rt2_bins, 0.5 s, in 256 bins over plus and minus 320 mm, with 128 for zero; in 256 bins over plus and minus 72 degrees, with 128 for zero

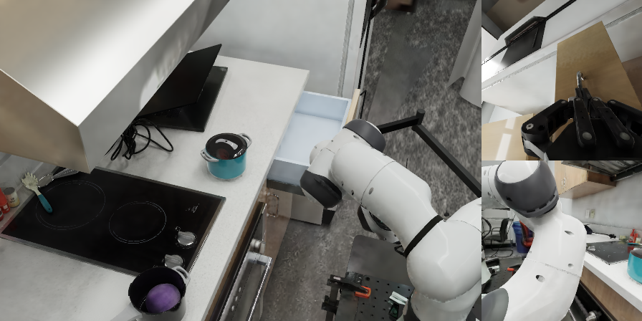R 243 -659 78, 50 -82 28, 49 1 -87, 8. Camera 195 696 1176, 24 -71 -66, -95 -31 0

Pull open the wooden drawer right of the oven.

0 123 126 129 129 128 127 108
